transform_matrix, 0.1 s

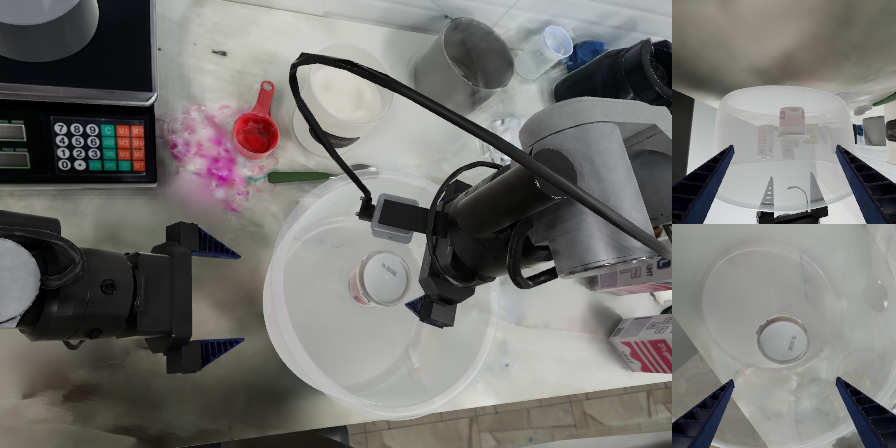R 252 -106 176, 1 1 -100, 94 -35 0, 103. L 231 116 93, 1 -81 -58, 100 1 1, 103. Camera 152 196 708, 26 -33 -91, -8 -94 32
right matrix: 0.354 0.935 0.006 0.252 0.935 -0.354 0.008 -0.106 0.009 0.003 -1.000 0.176; gripper: 0.103
left matrix: -0.001 1.000 0.014 0.231 0.583 0.012 -0.812 0.116 -0.812 0.007 -0.583 0.093; gripper: 0.103

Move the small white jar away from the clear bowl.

right matrix: 0.340 0.941 0.004 0.251 0.941 -0.340 0.002 -0.105 0.004 0.003 -1.000 0.175
left matrix: -0.007 1.000 0.013 0.226 0.580 0.014 -0.815 0.116 -0.815 0.002 -0.580 0.092
